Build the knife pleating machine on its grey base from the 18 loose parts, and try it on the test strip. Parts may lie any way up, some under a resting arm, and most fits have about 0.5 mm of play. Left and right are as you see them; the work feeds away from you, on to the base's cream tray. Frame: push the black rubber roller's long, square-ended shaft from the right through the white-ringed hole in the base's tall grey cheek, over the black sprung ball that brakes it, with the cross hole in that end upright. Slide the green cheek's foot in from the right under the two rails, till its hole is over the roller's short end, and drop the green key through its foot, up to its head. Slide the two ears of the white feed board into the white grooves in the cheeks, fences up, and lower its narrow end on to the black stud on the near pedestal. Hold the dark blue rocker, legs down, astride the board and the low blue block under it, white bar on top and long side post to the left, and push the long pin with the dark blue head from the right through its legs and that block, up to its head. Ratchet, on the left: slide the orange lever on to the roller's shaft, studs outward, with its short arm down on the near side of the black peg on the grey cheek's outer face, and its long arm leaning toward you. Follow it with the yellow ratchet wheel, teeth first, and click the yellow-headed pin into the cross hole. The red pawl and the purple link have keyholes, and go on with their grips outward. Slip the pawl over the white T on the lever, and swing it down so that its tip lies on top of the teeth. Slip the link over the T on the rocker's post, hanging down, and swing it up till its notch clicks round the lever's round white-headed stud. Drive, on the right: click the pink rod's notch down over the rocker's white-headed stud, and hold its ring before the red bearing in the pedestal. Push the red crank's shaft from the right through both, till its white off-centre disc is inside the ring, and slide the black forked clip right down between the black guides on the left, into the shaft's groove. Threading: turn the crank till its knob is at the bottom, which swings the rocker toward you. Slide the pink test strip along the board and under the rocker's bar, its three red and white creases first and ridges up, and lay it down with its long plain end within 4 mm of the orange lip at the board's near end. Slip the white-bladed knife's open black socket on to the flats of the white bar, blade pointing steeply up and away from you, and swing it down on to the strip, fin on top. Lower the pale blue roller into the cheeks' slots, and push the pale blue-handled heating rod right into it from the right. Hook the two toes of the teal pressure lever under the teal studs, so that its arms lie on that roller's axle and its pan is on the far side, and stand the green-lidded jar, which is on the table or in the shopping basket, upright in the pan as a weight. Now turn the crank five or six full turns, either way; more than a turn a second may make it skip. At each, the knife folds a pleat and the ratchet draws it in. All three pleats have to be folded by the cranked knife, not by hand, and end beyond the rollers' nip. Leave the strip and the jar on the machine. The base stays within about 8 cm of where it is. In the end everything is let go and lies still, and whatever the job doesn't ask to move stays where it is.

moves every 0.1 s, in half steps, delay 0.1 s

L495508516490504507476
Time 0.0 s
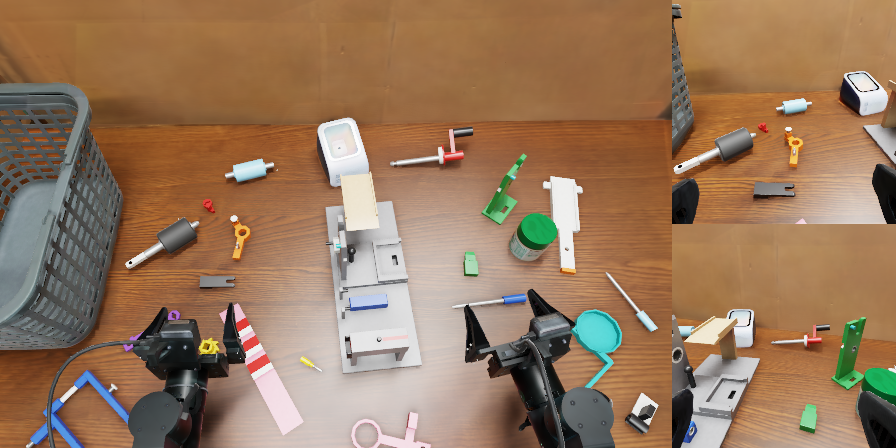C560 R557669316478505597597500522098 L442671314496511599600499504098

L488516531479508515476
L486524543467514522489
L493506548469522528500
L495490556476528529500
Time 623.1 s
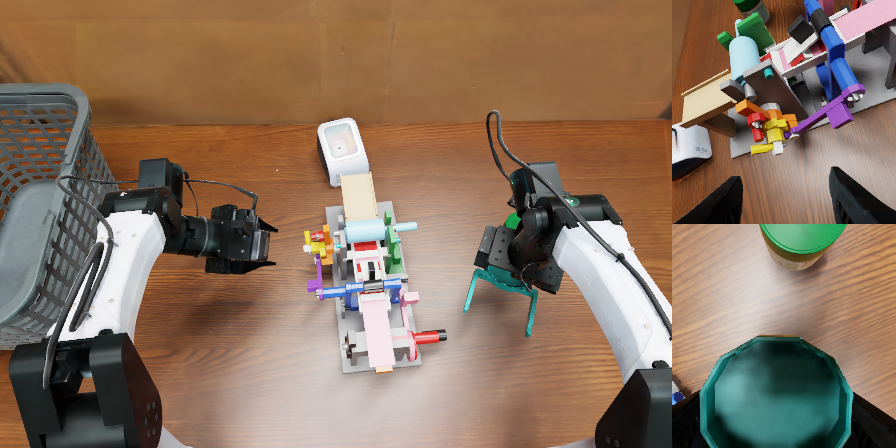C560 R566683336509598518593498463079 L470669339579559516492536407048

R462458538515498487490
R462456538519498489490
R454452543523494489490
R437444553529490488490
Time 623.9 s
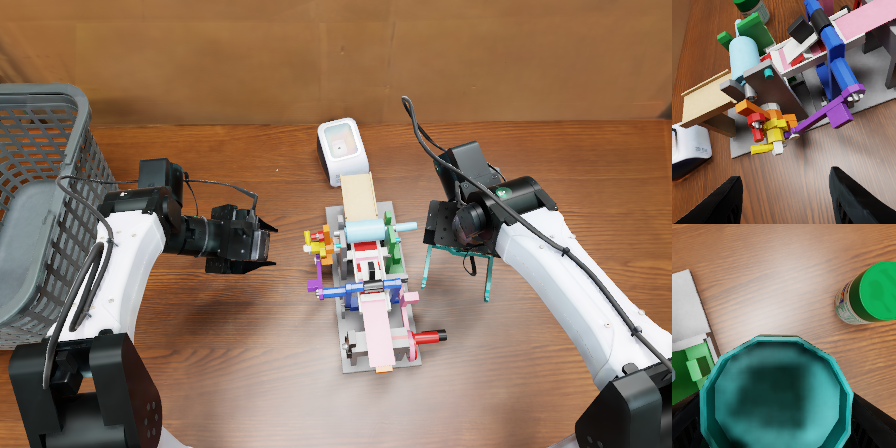C560 R546673349514590541597495478079 L470669339579559516492536407048

R430434548532488498490
R430434546532486498490
R426432546532486498490
R426434544532484498490
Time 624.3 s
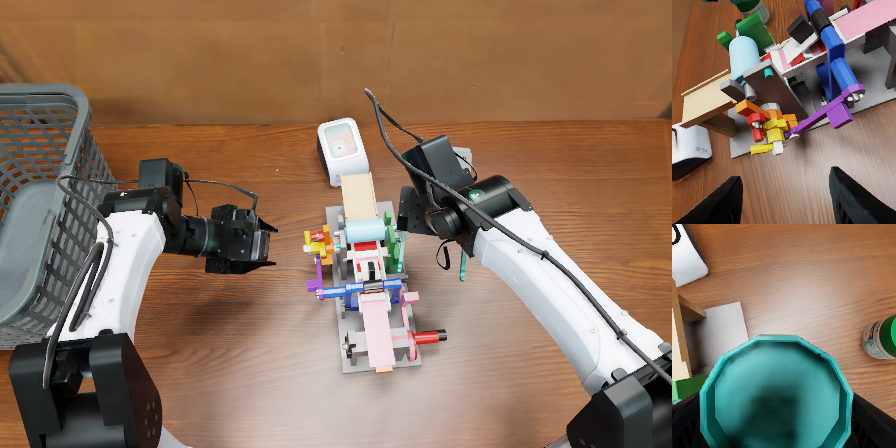C560 R534666355510583555599498486079 L470669339579559516492536407048

R426434544532482498490
R426434542530482498490
R426434542528482499490
R424436542528482500490
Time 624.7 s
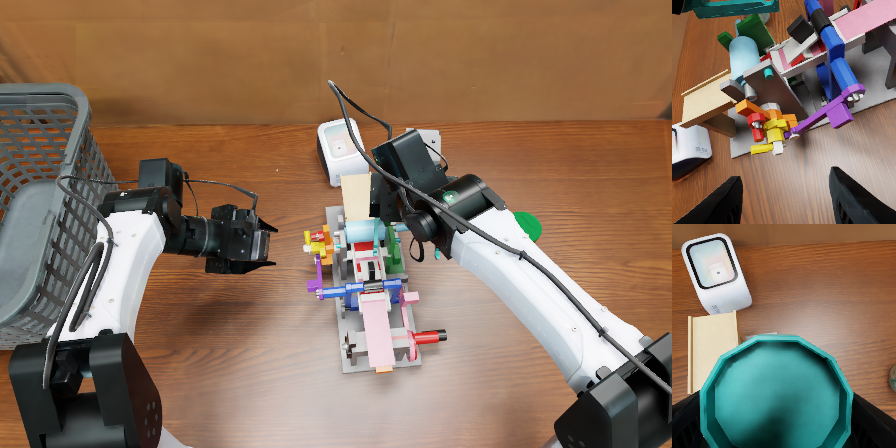C560 R522660362503575566600499496079 L470669339579559516492536407048

R448448531520486499490
R453456527518488499490
R453456529520488499490
R447456529520488501490
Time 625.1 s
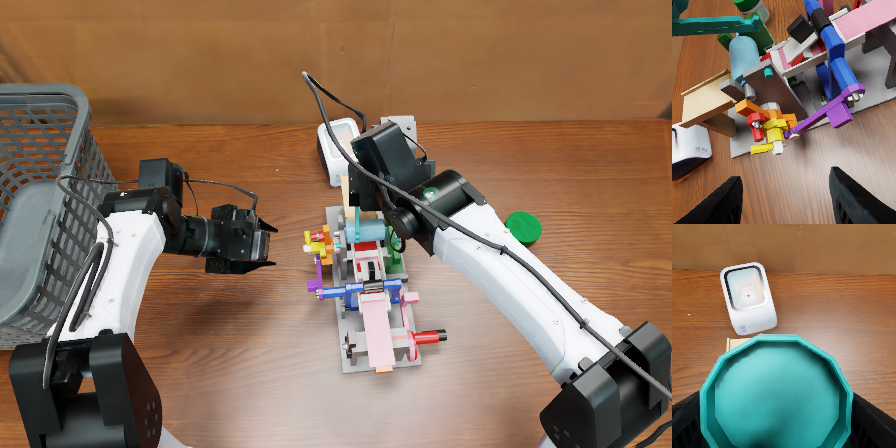C560 R514657367498569572600500503079 L470669339579559516492536407048

R451460525516488501490
R459462522516492501490
R467462518514494501490
R477472511512496501490
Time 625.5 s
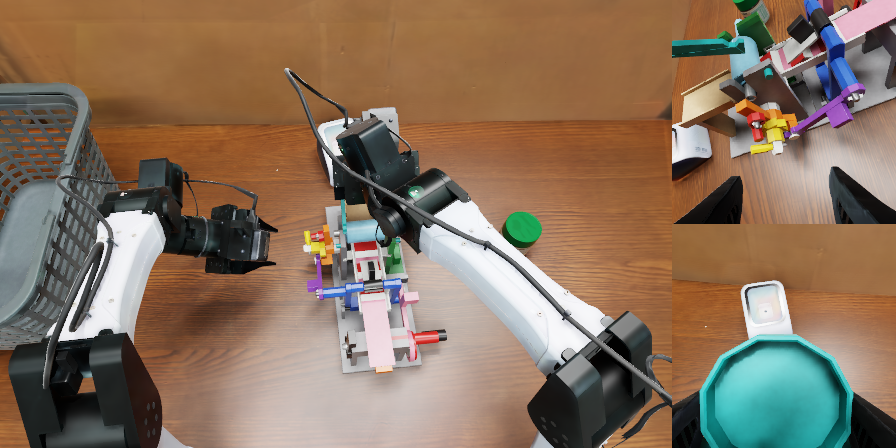C560 R509656369495566575600499508079 L470669339579559516492536407048

R482476509510496501490
R486486507508498502490
R490496503
R490506501
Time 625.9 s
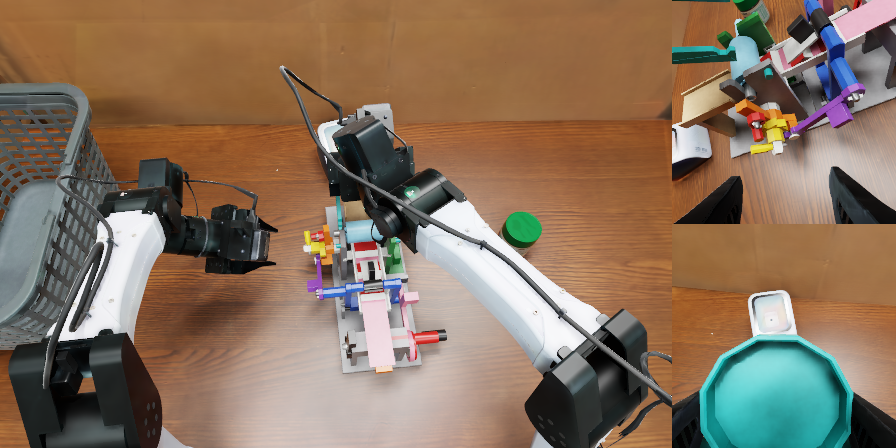C560 R507654371493562578600500509079 L470669339579559516492536407048

R494510498
R494506496
R494500496
R494500496
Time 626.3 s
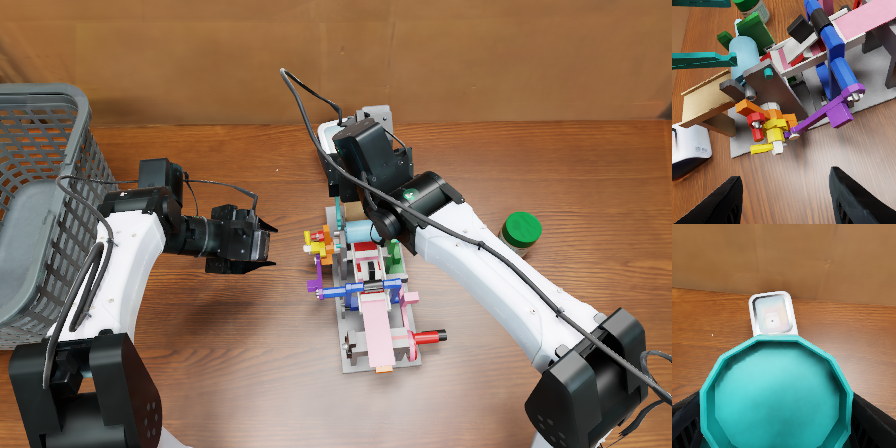C560 R507656371493563578600500509079 L470669339579559516492536407048

R492498498
R492498498
R494496498
R496498500
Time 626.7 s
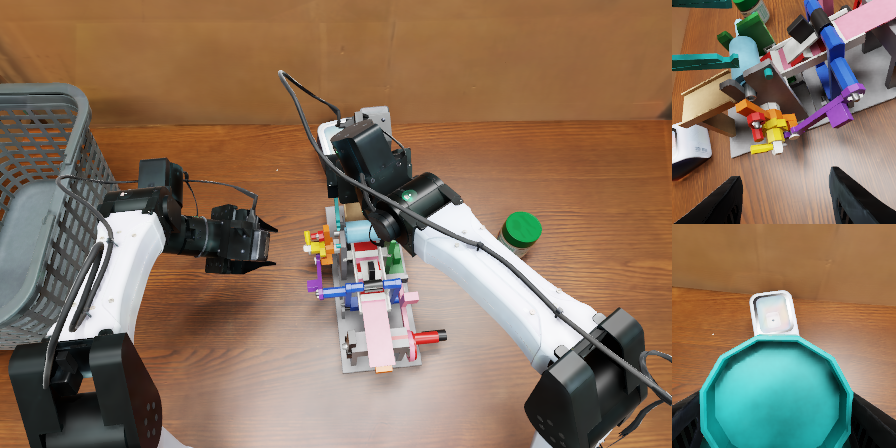C560 R506655371493562578600500510079 L470669339579559516492536407048

hold
hold
hold
hold
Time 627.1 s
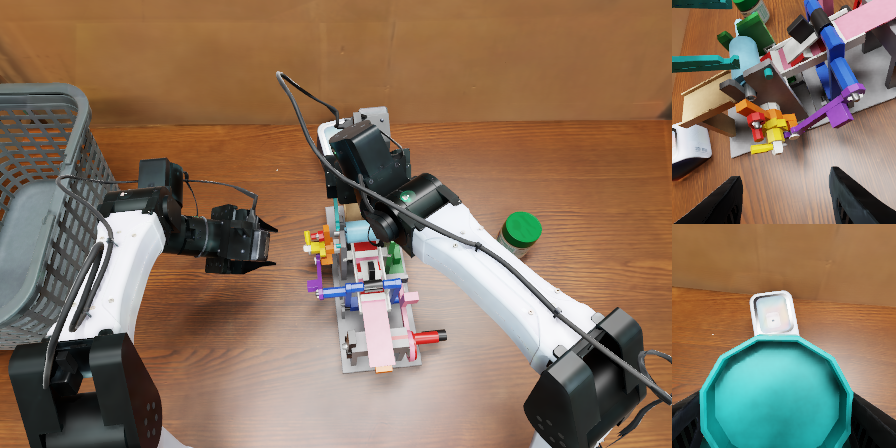C560 R506656371493562578600499509079 L470669339579559516492536407048

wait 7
R494500500502500496490
R490502499501500490490
R490500499502500492490
R492498500504500492490
R496494502506502492490
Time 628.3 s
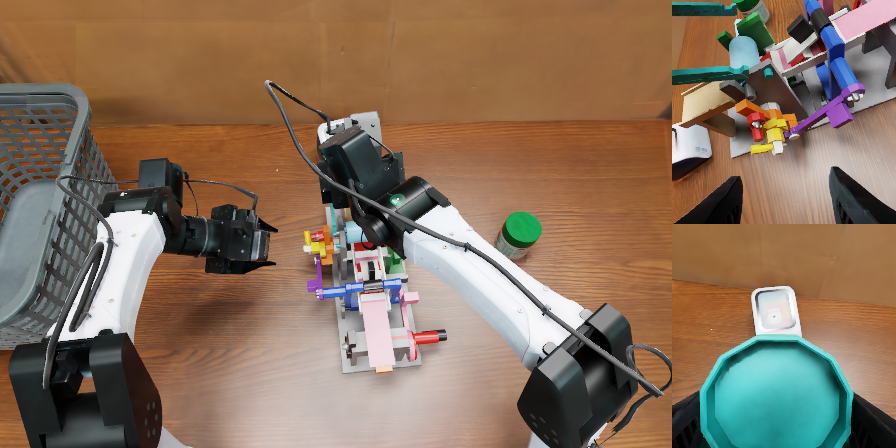C560 R504658370495563578599495510079 L470669339579559516492536407048

R498492504506502492490
R502498506504502496490
R506498508
R508500506
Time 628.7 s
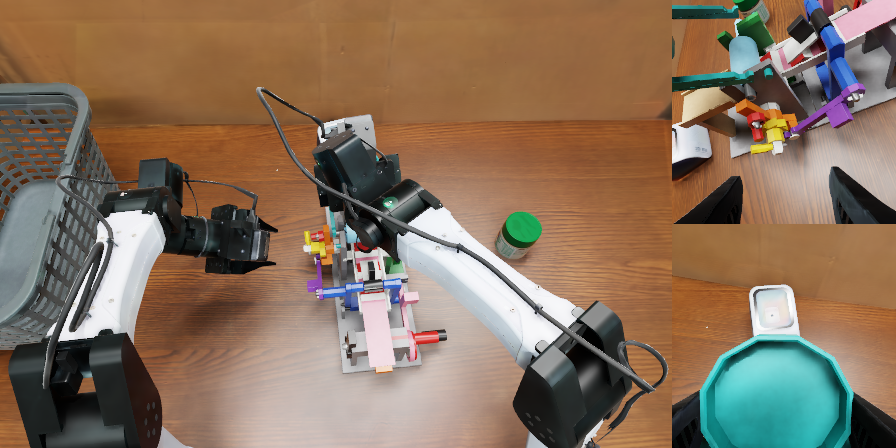C560 R503659370497562579599492510079 L470669339579559516492536407048

R510504503
R512508501
R514510499
R514510499
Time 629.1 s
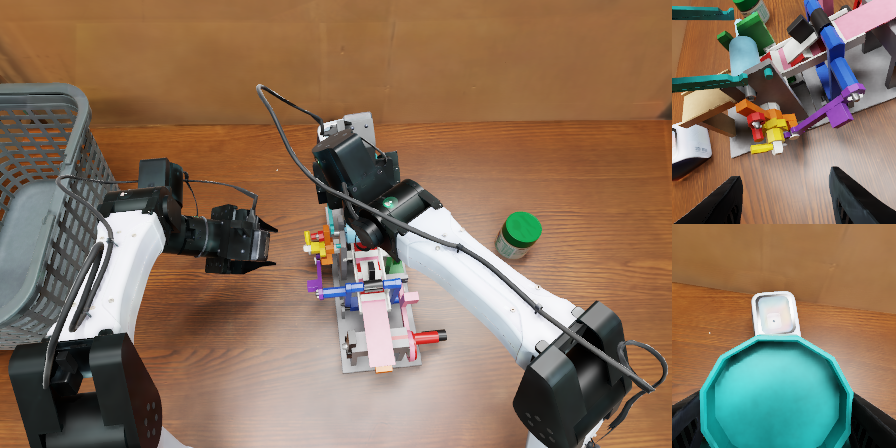C560 R503658371496561580599493510079 L470669339579559516492536407048

R514510499
R512506499
R508500500
R506498500
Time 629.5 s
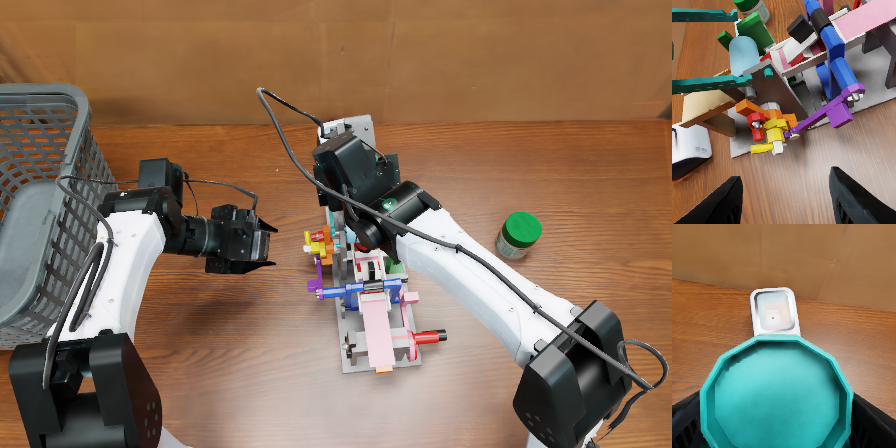C560 R503659371497561579599492510079 L470669339579559516492536407048

R504498500
R504498500
R504496500
R504496500
R504494500
R504496500
R502496500
R502496500
R502494500
R502494500
R500494500
R500494498
R500494498
R500494498
R500494498
R498494498
R500494500
R504496500
R508498502
R508500502
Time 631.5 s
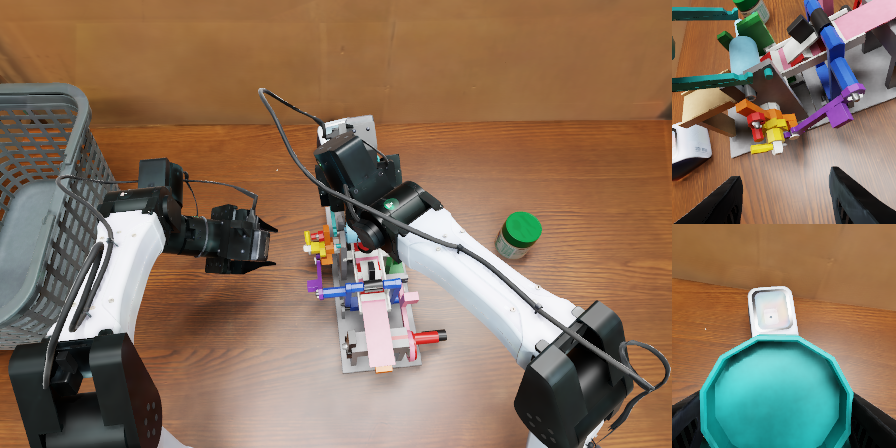C560 R504659370497561579599491510079 L470669339579559516492536407048

R506502502
R502504502
R498504500
R498504502
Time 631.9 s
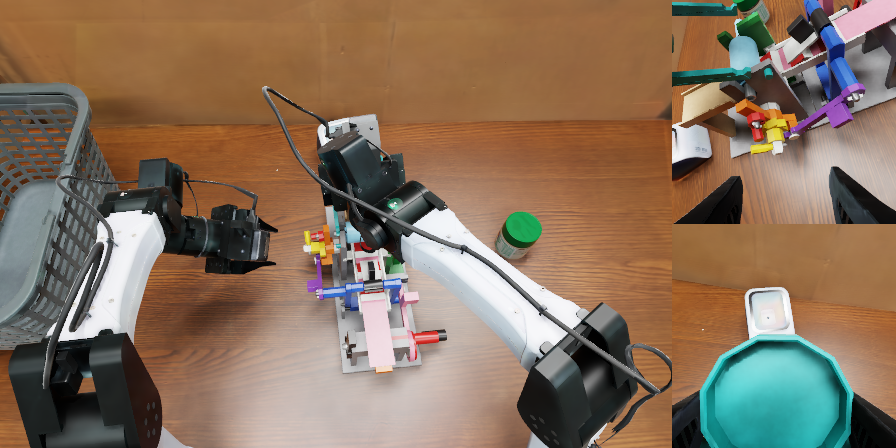C560 R505659371498561579599491510079 L470669339579559516492536407048

R498504502
R498504502
R498504500
R500504500
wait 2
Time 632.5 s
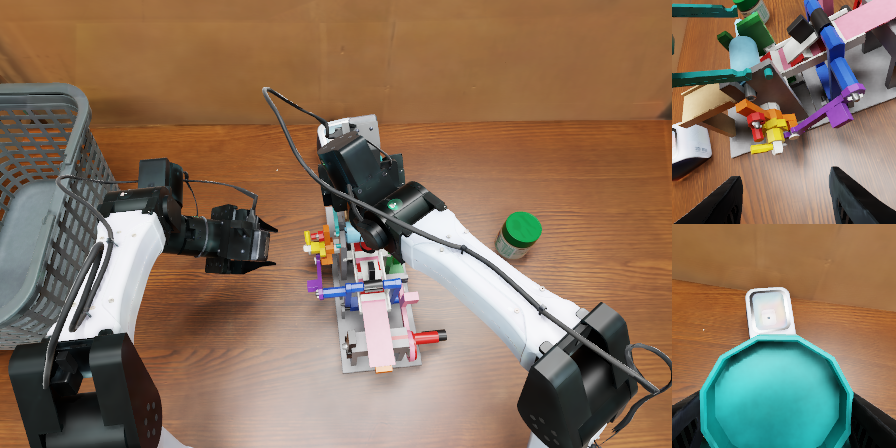C560 R505659371497561579599492510079 L470669339579559516492536407048

hold
hold
R502506500500500504490
R506510502498500508490
R508514500497500510490
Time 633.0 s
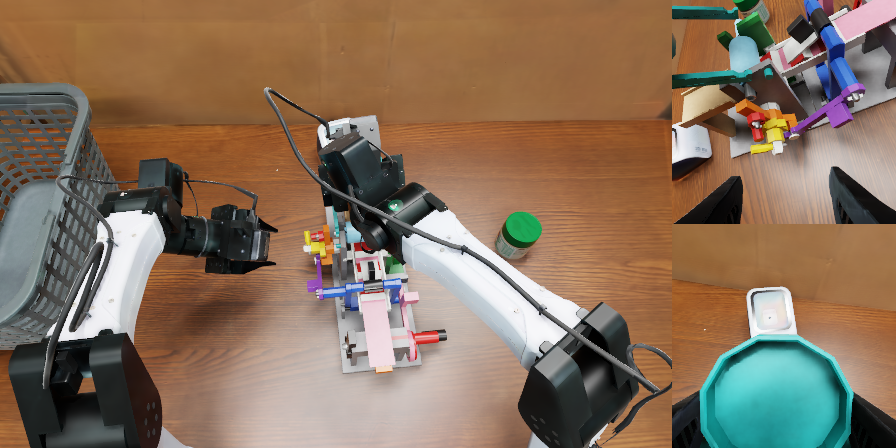C560 R505660371496561579599493511079 L470669339579559516492536407048

R508512500497502512490
R508514500499504510490
R508516500498504508490
R506514500
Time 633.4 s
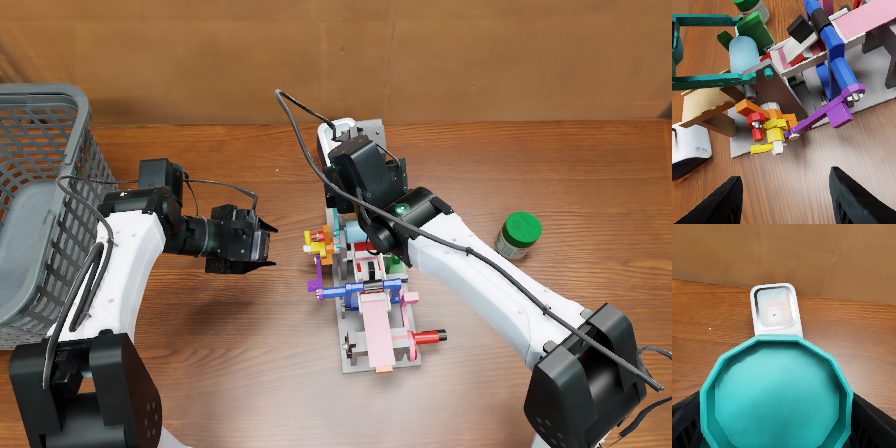C560 R506662371492562578599498511079 L470669339579559516492536407048

R502512498
R500512496
R500512496
R500506496
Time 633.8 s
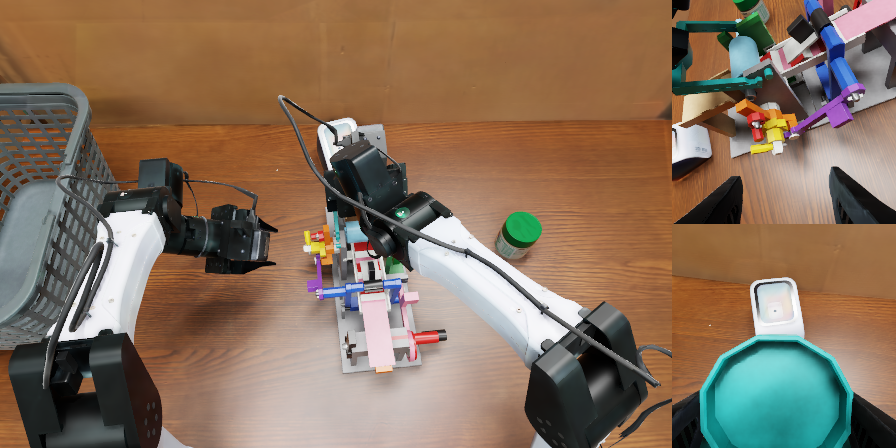C560 R506665370492562578599499511079 L470669339579559516492536407048

R500500498
hold
hold
R500502494
R499506490
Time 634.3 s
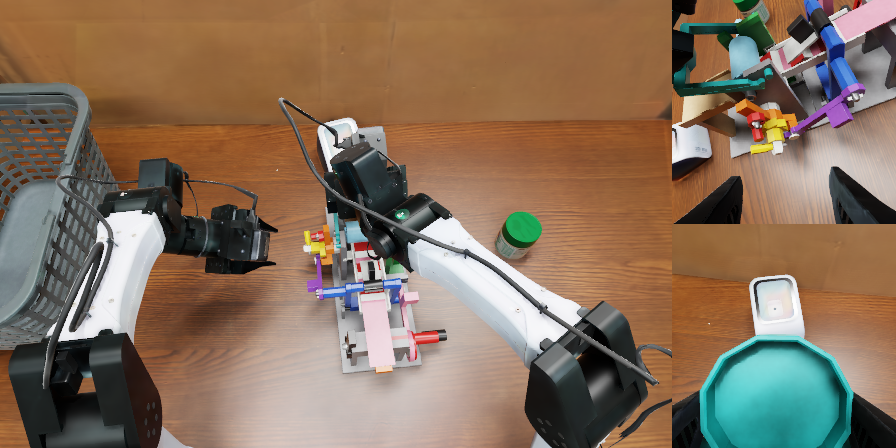C560 R506665370492562578599499511079 L470669339579559516492536407048

R499506488
R501506486500500498490
R501508484
R501510482
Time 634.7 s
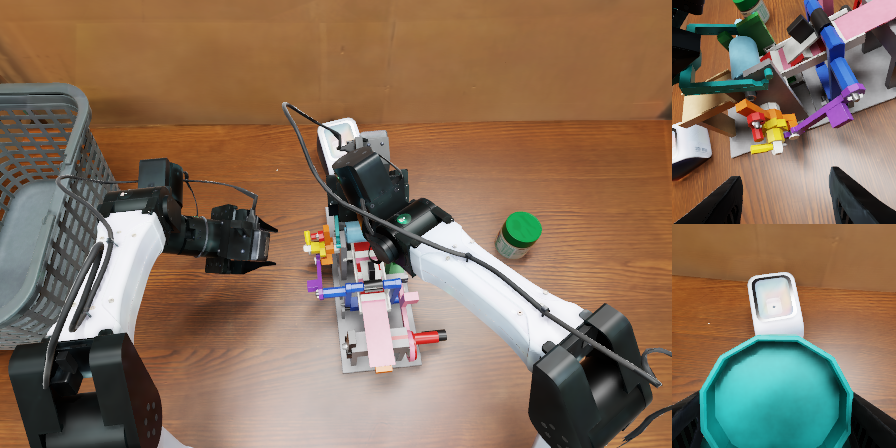C560 R507666369492562578600501510079 L470669339579559516492536407048

R501512484498500496490
R501514484496500496490
R501512488496502496490
R504510492494502496490
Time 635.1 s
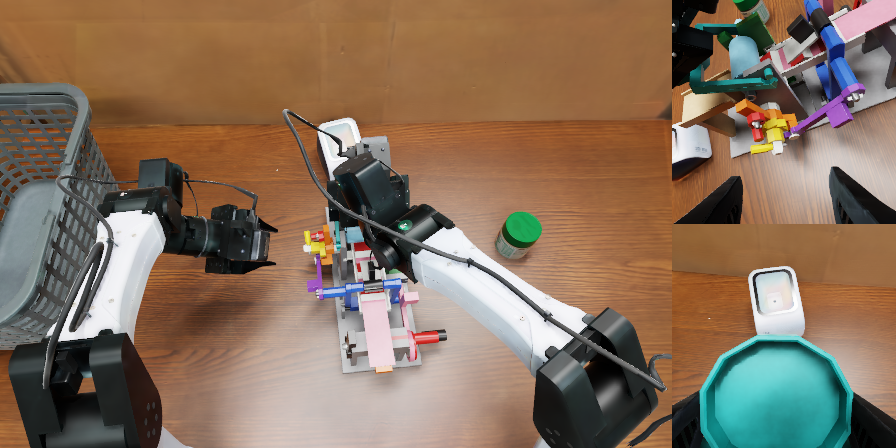C560 R507667367491563577600501510079 L470669339579559516492536407048

R504512496490502495490
R504510500490502495490
R498502506492500496490
R497502514492502496490
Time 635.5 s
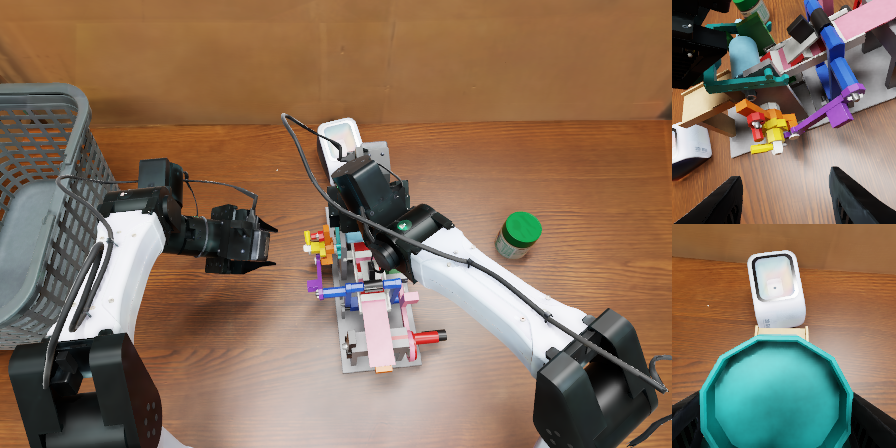C560 R507669364492567574599501510079 L470669339579559516492536407048

R497504518492502496490
R497504518490502497490
R497504518490500499490
R497504518490500499490
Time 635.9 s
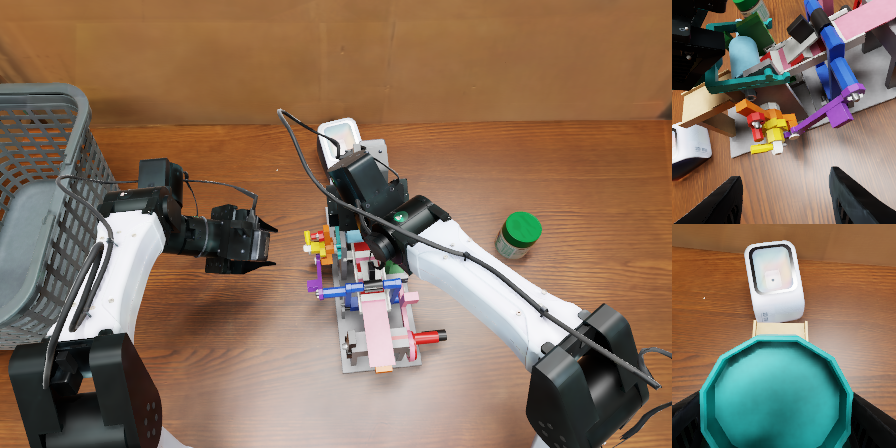C560 R507670365494571570600499510079 L470669339579559516492536407048

R497504518490500501490
R497504518490500501490
R497506520490500501490
R497508520490500501490
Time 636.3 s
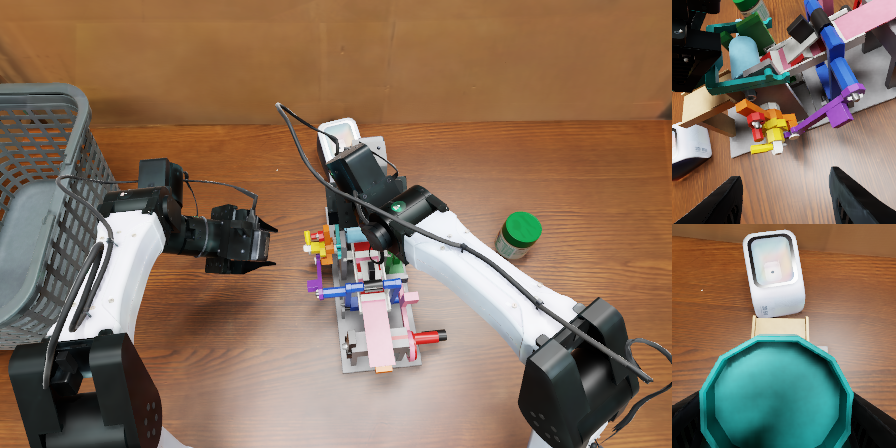C560 R507671365494575566599499510079 L470669339579559516492536407048

R497508520490500501490
R497506520490500501490
R497506520490500499490
R497506520490500499490
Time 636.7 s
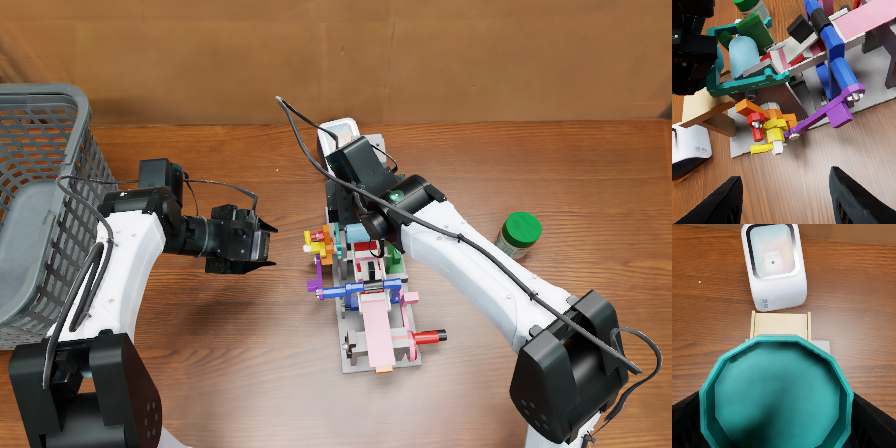C560 R507672366494579561599499510079 L470669339579559516492536407048

R499506520490502501490
R499506518490502501490
R499506518492502500490
R497504518492500500490
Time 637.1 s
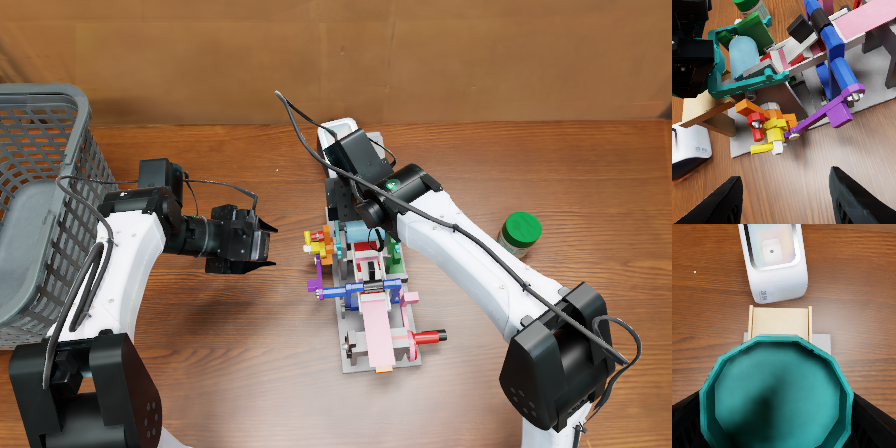C560 R507673366495582557599499510079 L470669339579559516492536407048

R497504518492500500490
R497504518490500501490
R497504518490500501490
R497504518492500500490
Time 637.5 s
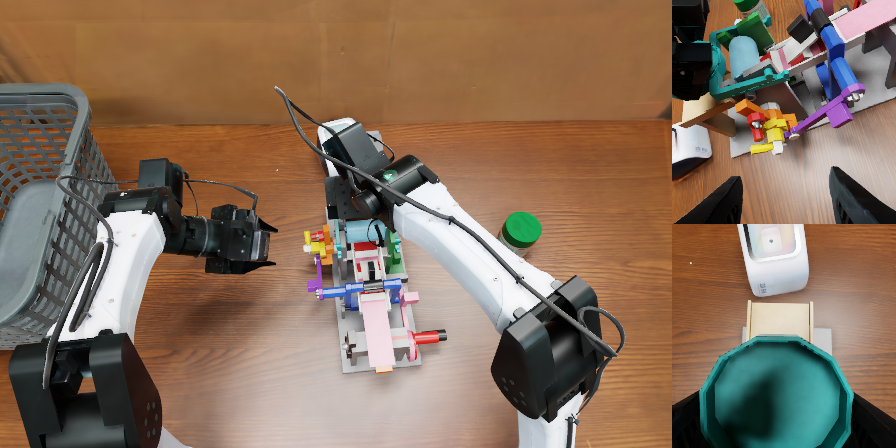C560 R507675366496585552599499510079 L470669339579559516492536407048

R497502518492500500490
R499502518492500500490
R497502518492500500490
R499498518
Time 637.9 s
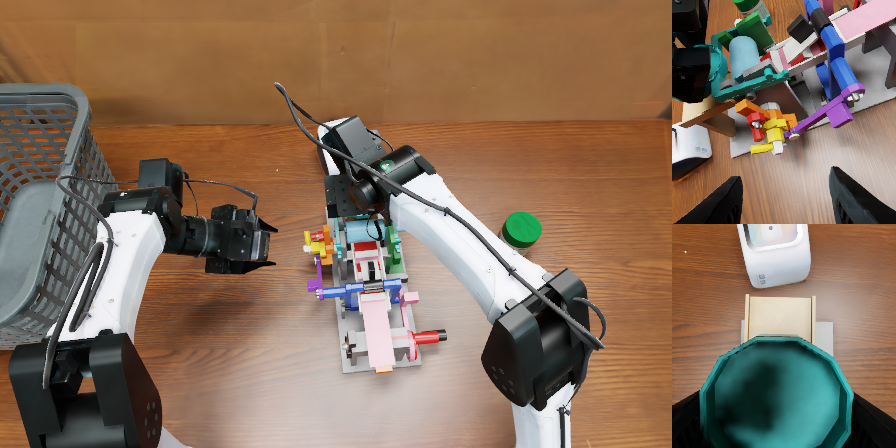C560 R507676366496588547599499510079 L470669339579559516492536407048

R499496518
R499494518
R499494518
R499494518
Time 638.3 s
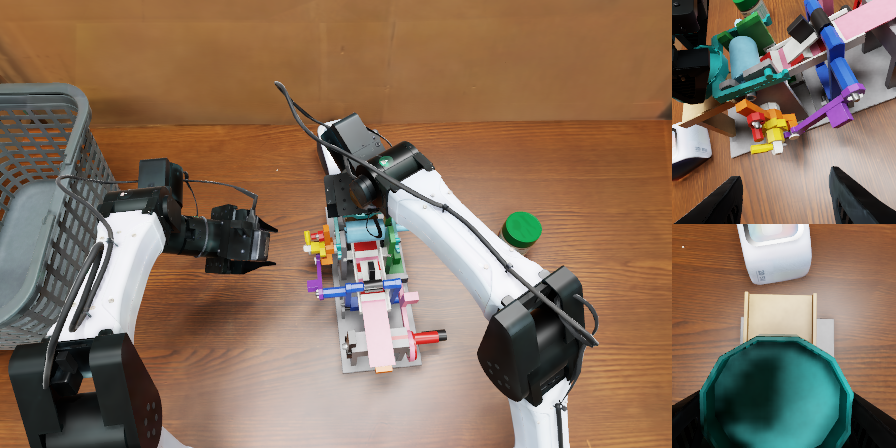C560 R507676367496589545599499510079 L470669339579559516492536407048

R499494516
R499496510
R498506502
R500508502
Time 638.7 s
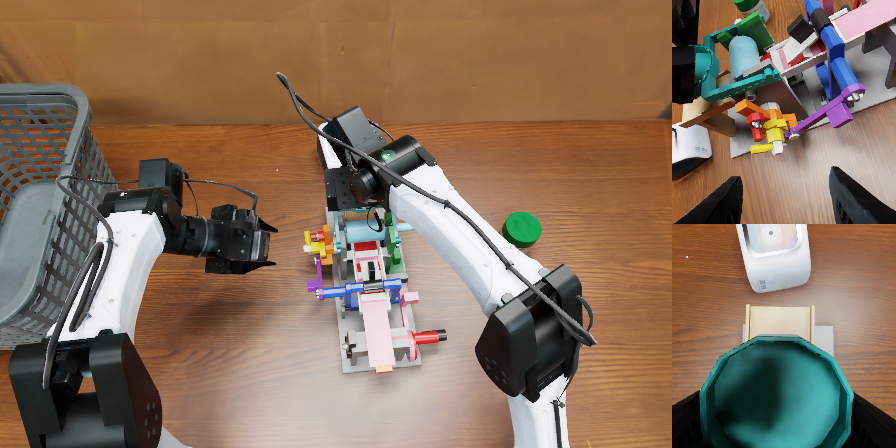C560 R506674369495588547599500510079 L470669339579559516492536407048

R500508500
R500508500
R500508500
R500508498
R500506498
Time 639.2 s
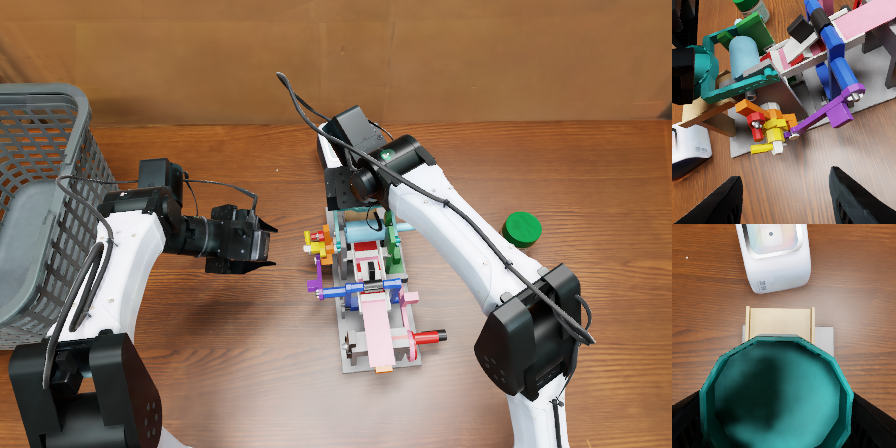C560 R506675369496588547599500510079 L470669339579559516492536407048

R500506498
R500506498
R500504498
R500504498
R500504498
R500504498
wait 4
R500504498496500500490
R500506498494500498490
R500506498492500498490
R500500498494500500490
R498498498494500500490
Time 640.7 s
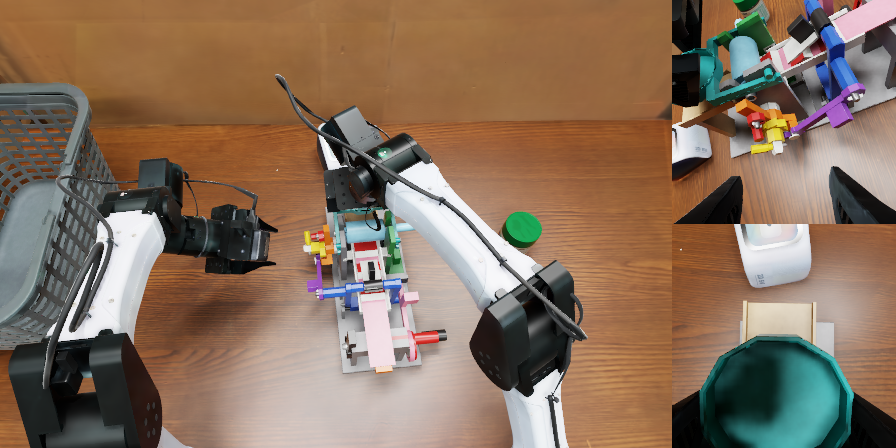C560 R506676369497590544599499510079 L470669339579559516492536407048

R498500498492500502490
R498500500492500502490
R498500500492500502490
R498500500492500502490
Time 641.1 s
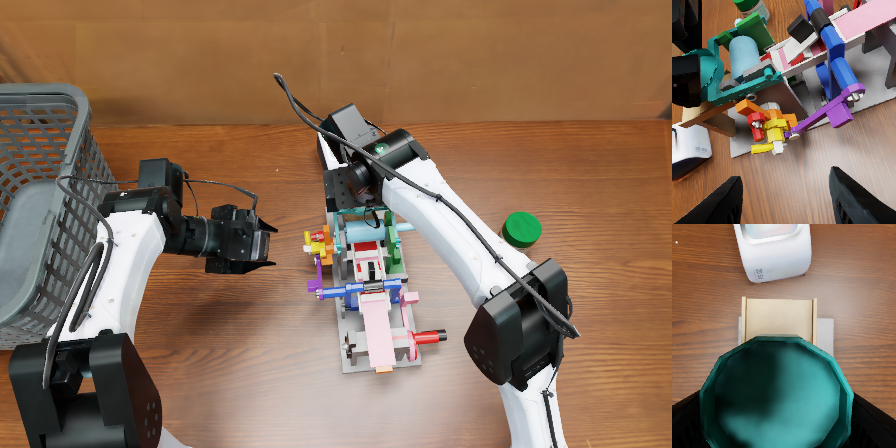C560 R506677368498591541599497510079 L470669339579559516492536407048

R498500500494500504490
R498500500494500504490
R498500500492500504490
R498502500492500504490
